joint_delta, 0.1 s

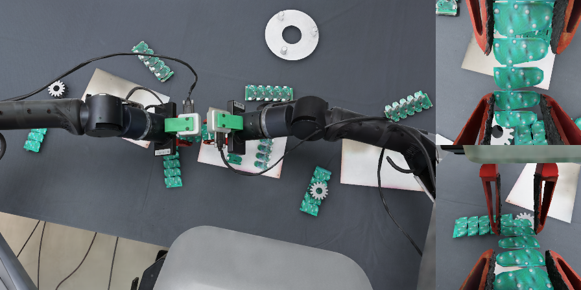R joints 18 159 -75 -1 -35 -28, 359 95 115, -15 82 -56, 98 18 0, 37. L joints -18 126 -51 23 49 3, 350 146 92, 12 -55 -83, -98 -20 0, 36. Camera 213 51 919, 15 3 -99, 17 -98 0

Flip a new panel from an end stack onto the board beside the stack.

R500500500500500500488 L500500500500500500492
